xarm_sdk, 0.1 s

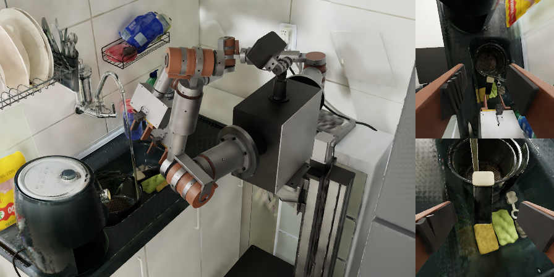R 362 176 64, 17 58 -79, 96 -28 0, 72. L 289 325 287, 28 38 -88, 96 -15 24, 45. Camera -672 1269 1168, 48 -67 -56, -81 -59 0
right.set_servo_cartesian([362.0, 176.5, 64.0, 179.7, -37.5, 73.8])
right.set_gripper_position(850)
left.set_servo_cartesian([289.0, 324.9, 287.0, 164.7, -23.8, 87.5])
left.set_gripper_position(532)

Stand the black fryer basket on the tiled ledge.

right.set_servo_cartesian([372.1, 209.8, 22.9, 180.3, -37.8, 73.3])
left.set_servo_cartesian([289.1, 324.9, 287.0, 164.7, -23.8, 87.5])
left.set_gripper_position(519)
